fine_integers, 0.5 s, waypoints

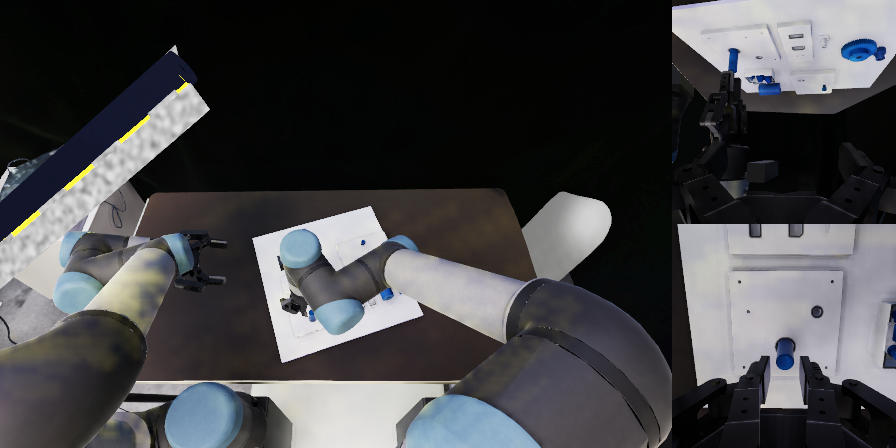R 255 84 82, 0 0 -100, 32 -95 0, 24. L 320 281 201, 14 -90 -42, 99 16 0, 85. Camera -87 9 934, 57 2 -82, 1 -100 -1
25504,8408,8178,30967,5137,-72,2424,31978,28066,20067,13785,16162,-8825,8472

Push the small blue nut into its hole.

40841,921,7046,30980,5145,-45,2423,31963,28062,20057,13786,16140,-8825,8482
